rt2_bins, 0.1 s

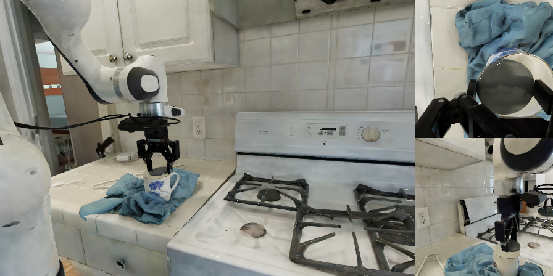R 392 149 118, -3 -2 -100, -34 94 -1, 68. Camera -29 -453 377, 72 66 -22, 67 -74 -6

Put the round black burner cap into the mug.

0 127 130 127 128 128 128 173
